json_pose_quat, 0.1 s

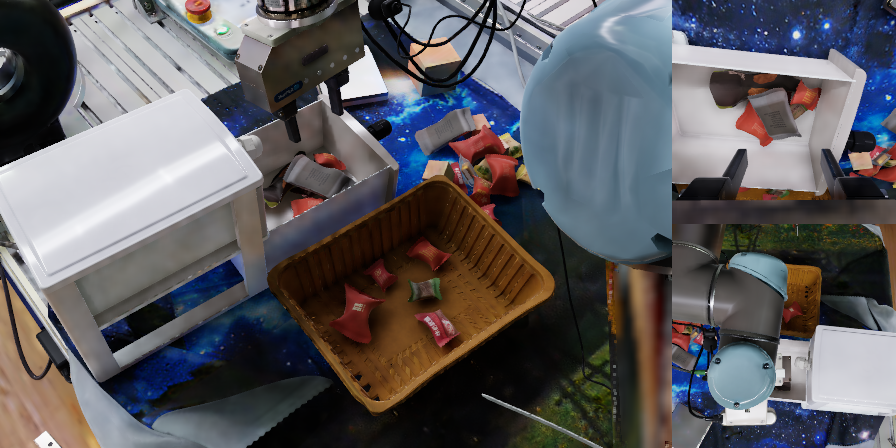R 603 23 132, -23 -1 -97, 1 -100 1, 62. Camera 123 411 724, 46 -40 -79, -65 -76 1
{"arm": {"position": [0.603, 0.023, 0.132], "rotation": [0.004, 0.993, 0.006, -0.115], "gripper": 0.062}}

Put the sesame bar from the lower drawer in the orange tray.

{"arm": {"position": [0.594, 0.032, 0.053], "rotation": [0.002, 0.993, 0.003, -0.117], "gripper": 0.063}}
